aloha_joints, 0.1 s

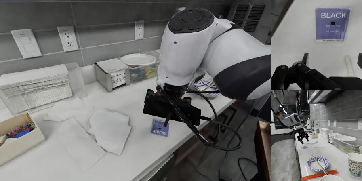R joints 14 7 7 -133 -35 136 121, 506 124 65, 15 -33 -93, 96 29 6, 88. Camera 395 498 405, 45 -70 -55, -84 -54 0
[0.244, 0.121, 0.121, -2.323, -0.605, 2.378, 2.109, 1.00]

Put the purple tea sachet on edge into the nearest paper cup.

[0.282, 0.173, 0.142, -2.276, -0.626, 2.313, 2.154, 1.00]
